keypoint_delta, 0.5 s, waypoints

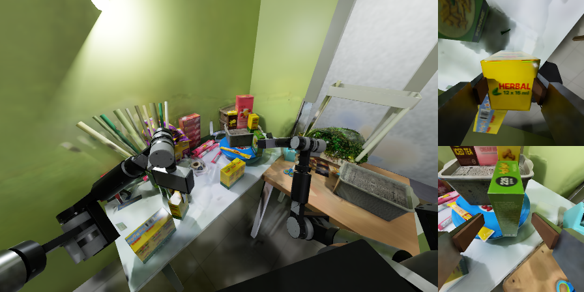R 265 461 698, -14 55 82, 99 0 17, 66. L -165 506 351, 0 100 -1, 95 0 -31, 42. Base. Head -14 34. Camera 643, 0 57 82, 100 0 0

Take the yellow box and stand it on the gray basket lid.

R502484488504500501496500499 L510484498495500502505500498 B500500500 E500499
